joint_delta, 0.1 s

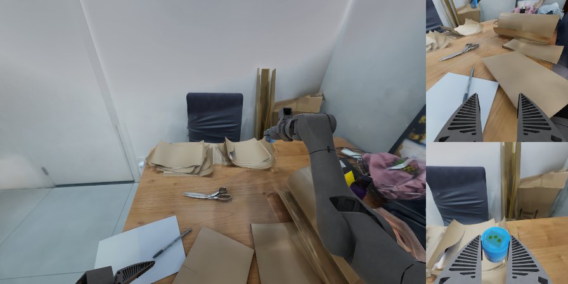R joints -15 -5 2 -88 2 -67 2, 819 -280 213, 83 -3 -56, -3 -100 0, 57. L joints 119 28 -28 -135 -11 6 -48, 246 184 62, 49 -65 -59, -80 -60 0, 83. Base. Camera 48 25 657, 84 0 -54, 0 -100 0

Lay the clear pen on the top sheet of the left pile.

R500500500500500500500459 L500500500500500500500502 B510501502
